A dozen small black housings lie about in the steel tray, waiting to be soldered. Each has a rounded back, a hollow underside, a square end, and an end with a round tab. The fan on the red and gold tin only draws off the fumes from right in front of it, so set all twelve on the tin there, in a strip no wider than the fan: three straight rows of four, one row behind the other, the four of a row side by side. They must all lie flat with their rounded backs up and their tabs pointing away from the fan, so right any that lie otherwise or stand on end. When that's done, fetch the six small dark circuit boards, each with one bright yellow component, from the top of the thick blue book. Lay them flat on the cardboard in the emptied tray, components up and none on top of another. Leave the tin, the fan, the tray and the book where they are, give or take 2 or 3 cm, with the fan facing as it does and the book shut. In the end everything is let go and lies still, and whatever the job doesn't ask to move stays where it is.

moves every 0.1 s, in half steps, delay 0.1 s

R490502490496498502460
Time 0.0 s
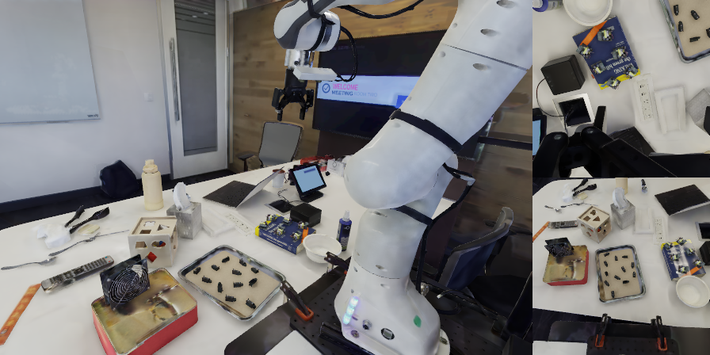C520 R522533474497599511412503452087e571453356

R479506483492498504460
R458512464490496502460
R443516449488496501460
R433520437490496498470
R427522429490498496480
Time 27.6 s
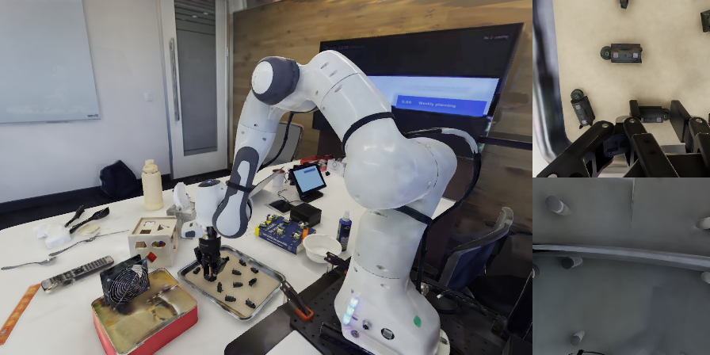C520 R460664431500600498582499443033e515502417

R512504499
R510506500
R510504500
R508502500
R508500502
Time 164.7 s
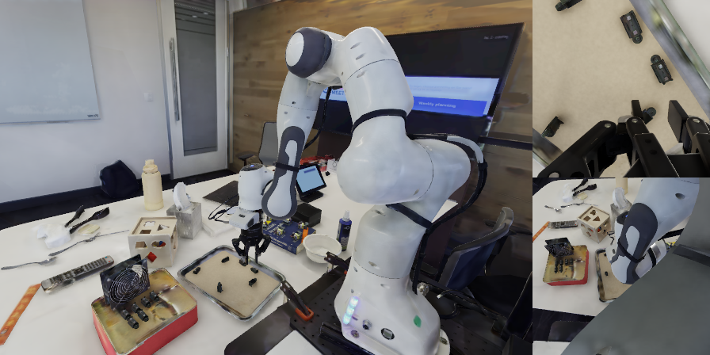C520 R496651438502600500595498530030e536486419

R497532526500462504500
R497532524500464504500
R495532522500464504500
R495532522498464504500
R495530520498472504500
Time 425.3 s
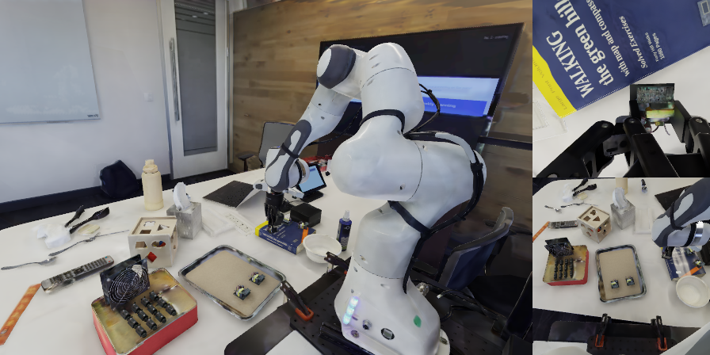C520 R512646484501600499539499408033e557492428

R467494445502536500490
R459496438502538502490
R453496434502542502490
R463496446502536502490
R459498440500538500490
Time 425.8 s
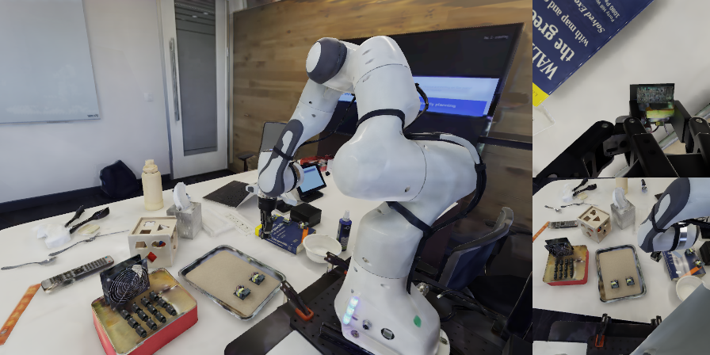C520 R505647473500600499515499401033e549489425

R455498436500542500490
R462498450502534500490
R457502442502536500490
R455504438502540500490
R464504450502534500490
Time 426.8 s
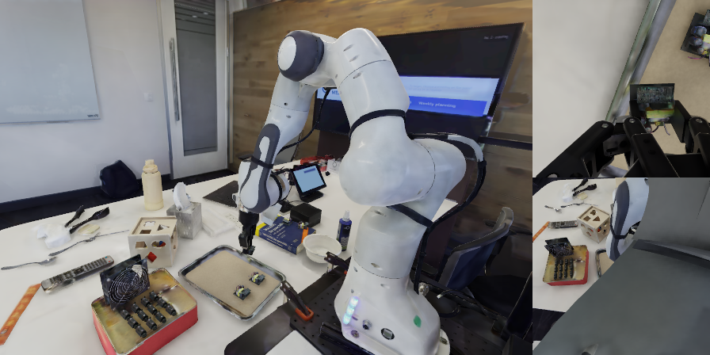C520 R489650451500600499470499405033e530487416

R474518467502534500490
R475528469502536500490
R479538473502540500490
R483536481500534500490
R489542488500524500490
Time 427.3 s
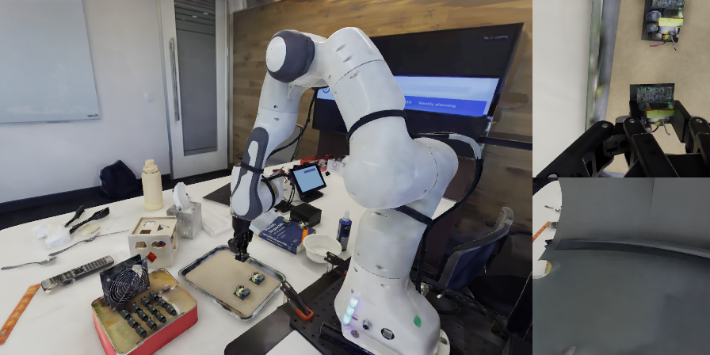C520 R485652444501600499448499414033e523488413

R494544498500516502490
R496544506502512502490
R494538510502508502490
R490536510
R488534511
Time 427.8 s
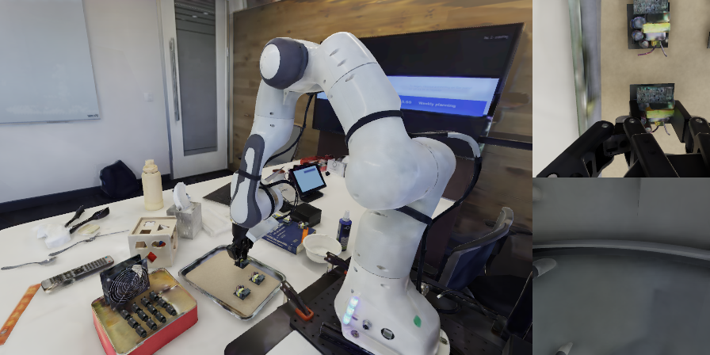C520 R485657443500600499442499418033e520491413

R486534511
R488534511
R488534511
R488532511
R488530511
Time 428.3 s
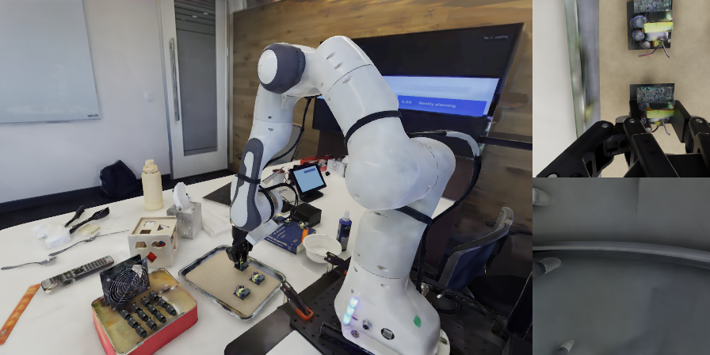C520 R485659443500600499442499418033e519494414

R488526511
R490522510
R490520510
R490518508
R490516506
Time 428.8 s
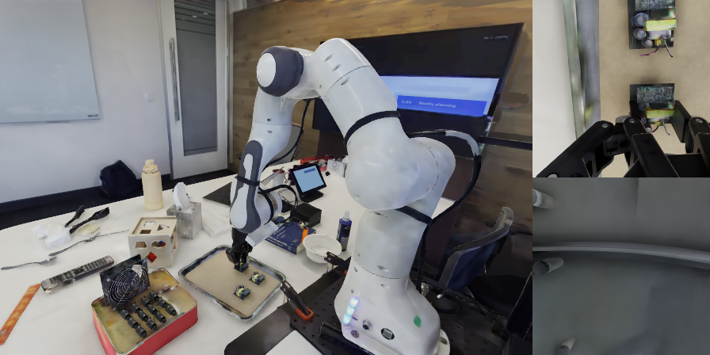C520 R485661443500600499442499419033e518495415

R494514504
R496508502
hold
hold
R502496502
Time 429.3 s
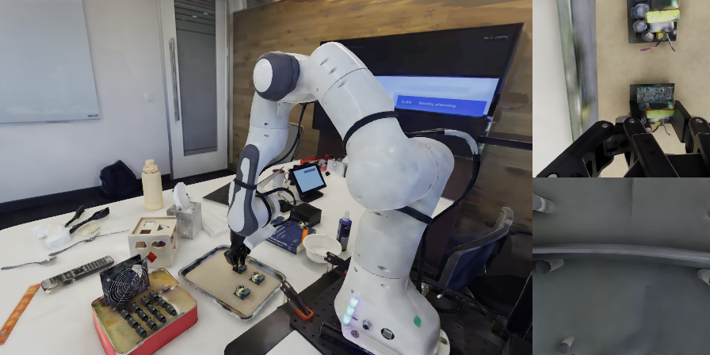C520 R484663444500600500441500419033e517498415

R502496500
R502496500
R502496498
R502496498
R502496498
R502496498
R502496498
R502496498
R502496498
R502496498
R502496498
R502496498
R502496498
R504496498
R504498498
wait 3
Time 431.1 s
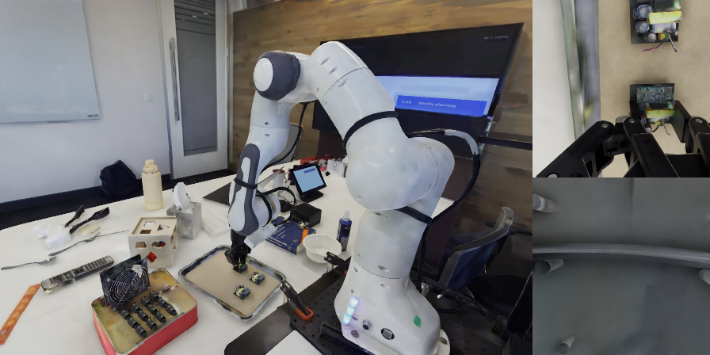C520 R484663444500600500442500419033e517497415

hold
hold
R498500498500500500518
R498500498500500500518
R498500498500500500518
R498500498500500500510
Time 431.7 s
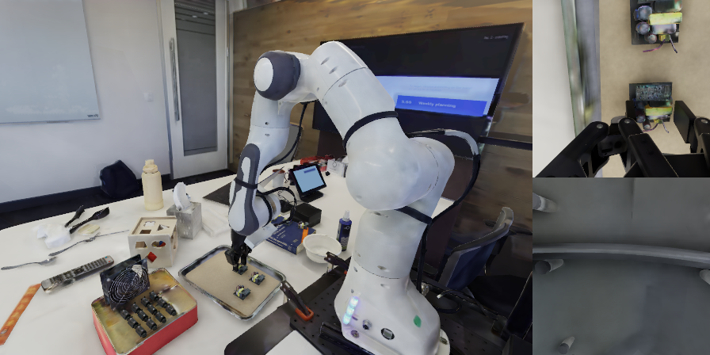C520 R484663444500600500442500419050e517497415

hold
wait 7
R500490500
R500482500
R500458502
R500436502500498498500
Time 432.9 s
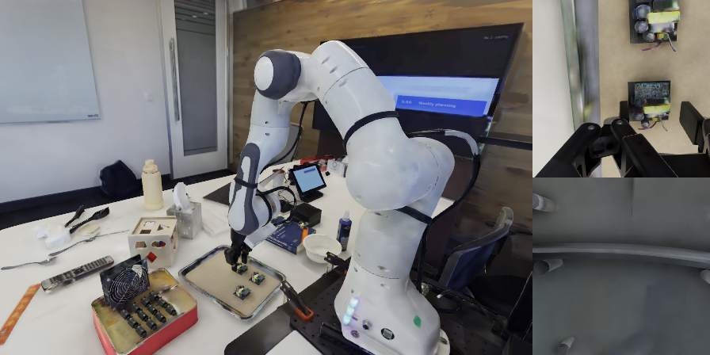C520 R484661444499600500442500419051e519495415

R513424529498492498500
R529418559498484498500
R540432582498482498500
R549450594498482498500
R547468594498482498500
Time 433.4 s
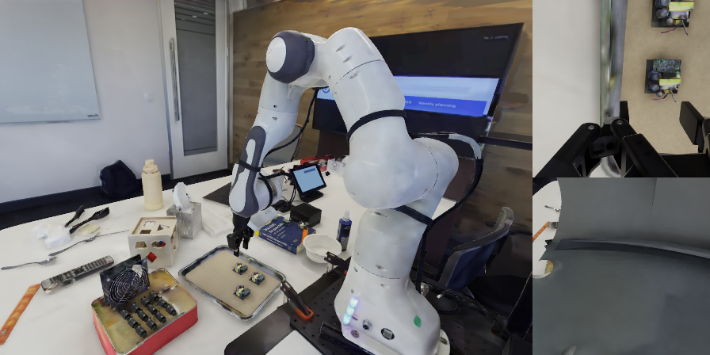C520 R487648454499600501447500415051e526487414

R537482594498480498506
R531488597498480498506
R527492599498480498505
R527496601498482498500
R527502603498482498500
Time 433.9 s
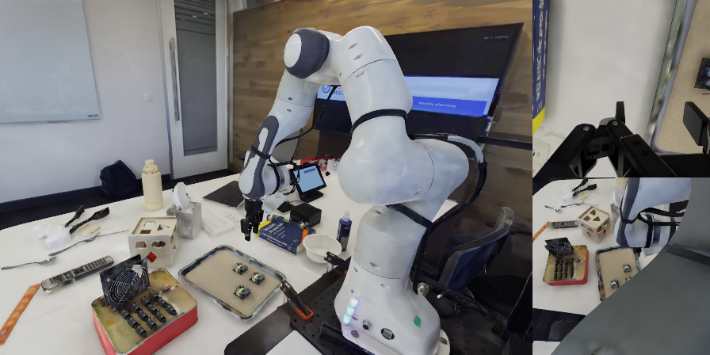C520 R494643470499600500457500410057e536486419

R527508605498482498500
R525514607498482498500
R525518609498482498500
R525520609498482500500
R527522609498482500500
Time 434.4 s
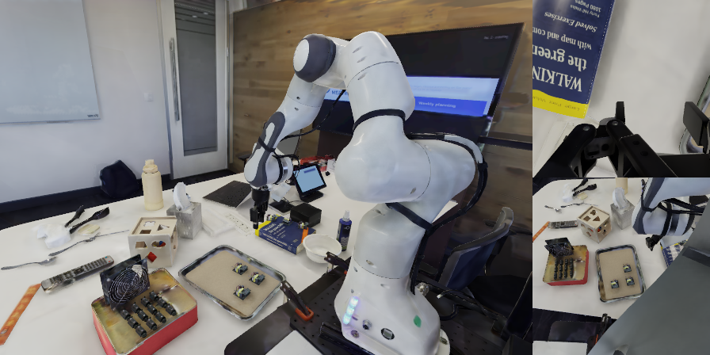C520 R500641486500600500466500406057e543489423

R529524611498482500500
R529524611500482498500
R529526611500482498500
R527528611500482498500
R527530609498482500500
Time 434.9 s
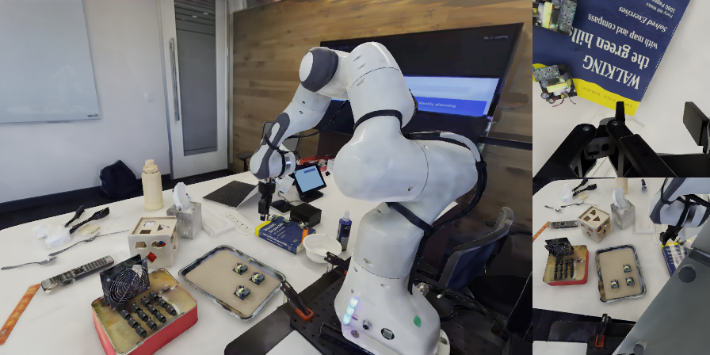C520 R506640503500600500476500403057e547495429

R520530585498486500500
R520532579498488500500
R517534571498488498500
R515532567500488498500
R515532563500490498500
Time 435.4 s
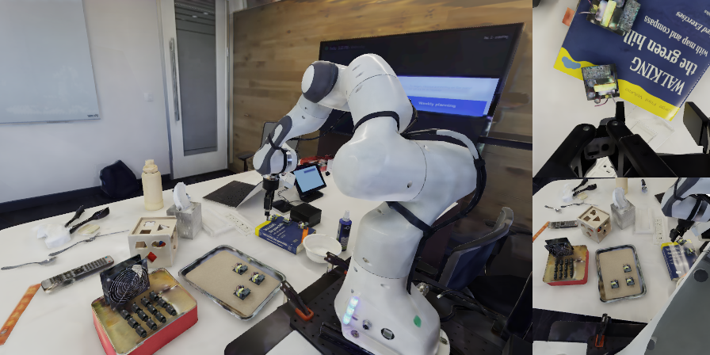C520 R510642515500600500484500401057e550502433

R515530555500492498500
R514530547500492498500
R514530541500490498500
R514528537498490498500
R514528535498490498500
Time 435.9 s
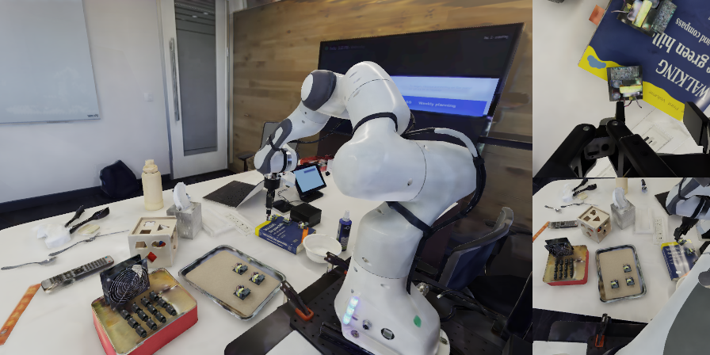C520 R511643521500600500489500401057e550507435

R514528537500490498500
R514528535500492498500
R513526527
R511524522
R509522518
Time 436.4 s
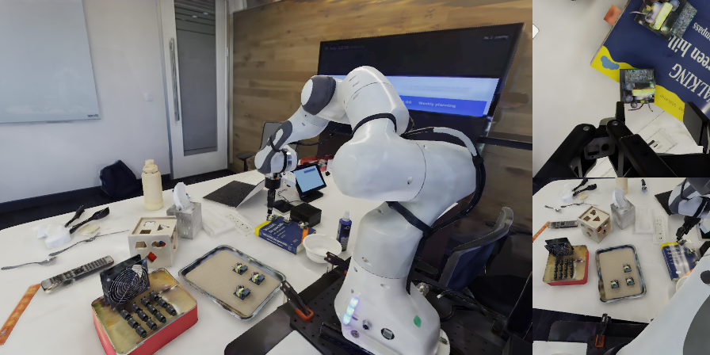C520 R512644524499600500493500400057e551511436

R509520516
R509520516
R509518516
R507512514
R502506510
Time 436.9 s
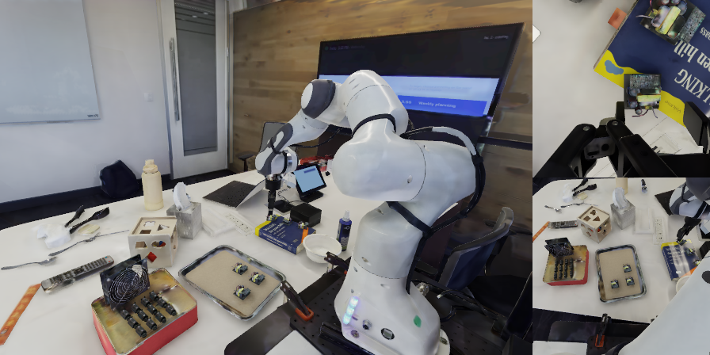C520 R513647525500600499493499400057e551513437

R498500504
R496496500
R496496498
R500496496
R502498496
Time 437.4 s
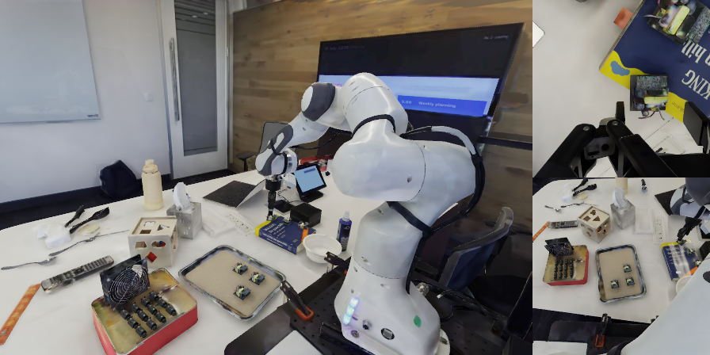C520 R513647526500600499493499400057e552515437

R502498496
R502498496
R502498496
R502498496
R502498496
R502498496
R502498496
R502498496
R504498496
R504498498
R504496498
R504496500
R504496500
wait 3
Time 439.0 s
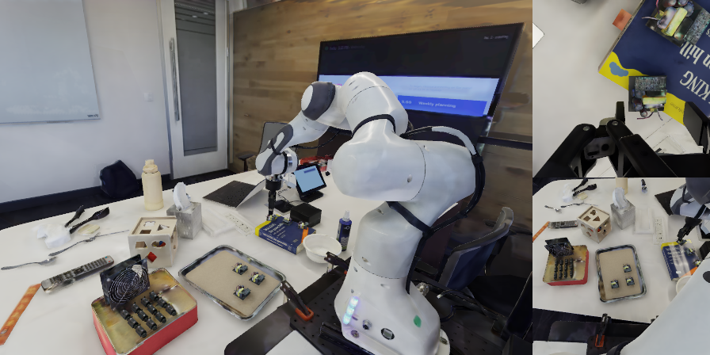C520 R513647526501600499494499400057e552514437

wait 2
R498514502500498500500
R500522506
R498524506500496502500
R498530506
R496534508
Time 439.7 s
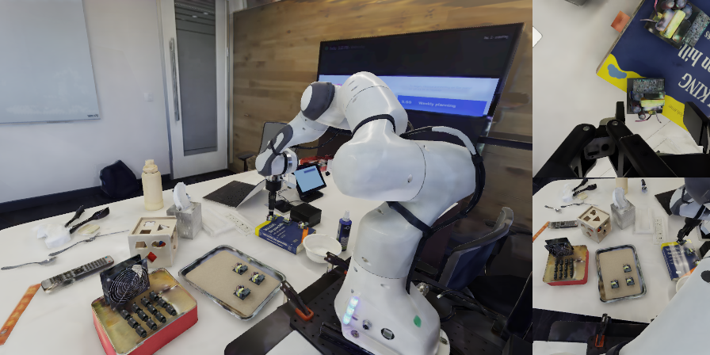C520 R514648525501600499494499400057e551514437

R496536510
R495534514
R495530518
R493526520504496504500
R493526520504496504500
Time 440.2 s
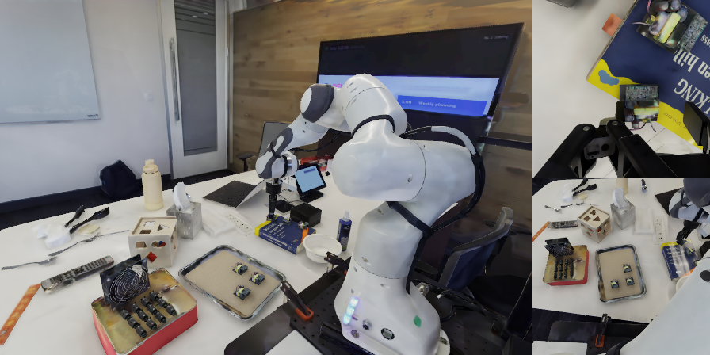C520 R514651523502600497494497400057e551516437

R493524520504496504500
R493524520504496504500
R493524522506496504500
R493522522506496504500
R491522522506496504500
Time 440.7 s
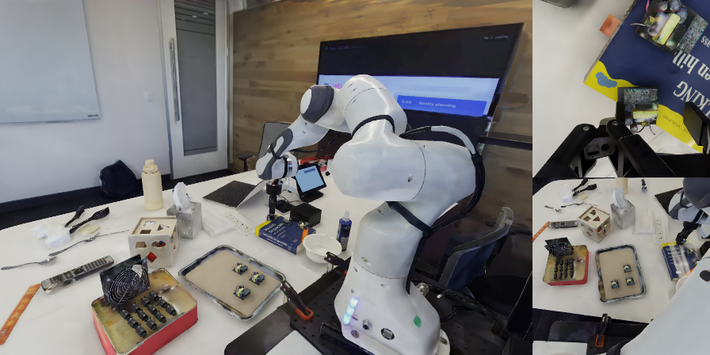C520 R515652523502600497494497400057e551516437

R491520520504496504500
R491518520504496504500
R493518520504496504500
R493516520504496504500
R493516518
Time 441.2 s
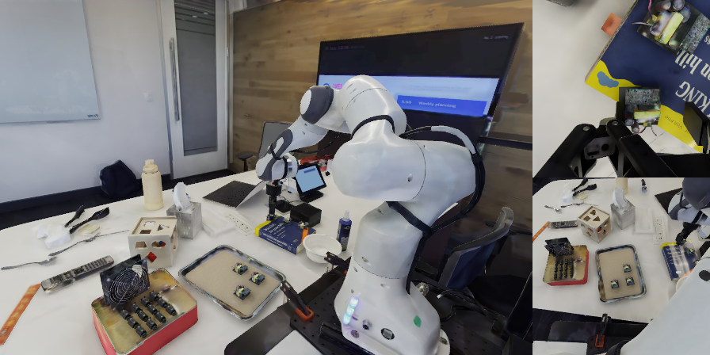C520 R514653524501600498495498400057e551517438

R495512514
R496508510
R496502506
R496498502
R496496498
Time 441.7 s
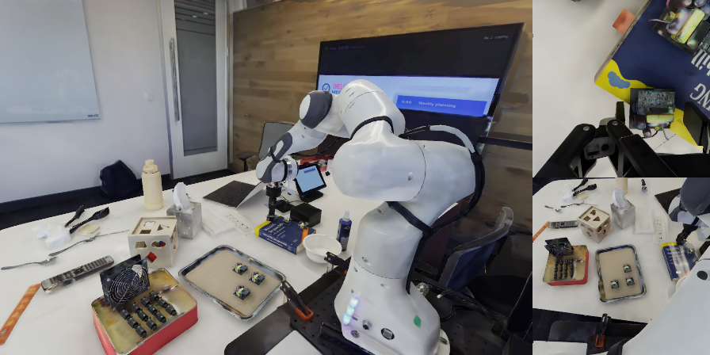C520 R514655526500600500496500400057e551520438

R496496496
R498496496
R500496496
R502498496
R502498496
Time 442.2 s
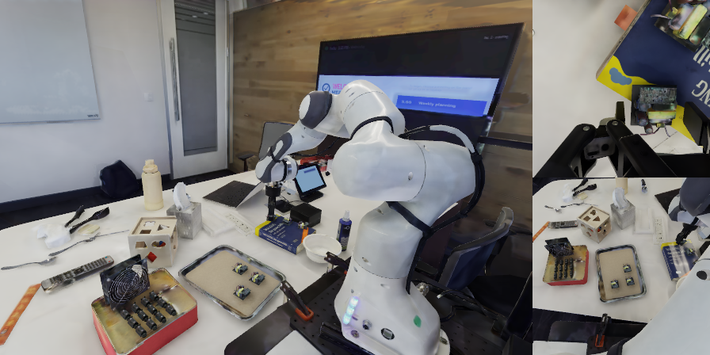C520 R514655526500600500496500400057e551520438

R502498496
R502498496
R502498496
R502498496
R502498496
R504498496
R504498496
R504498496
R502498496
R502498496
R500498496
R500498496
R500498496500500498460
R502498498500500498460
R502498498500502498460
R500496498500502500460
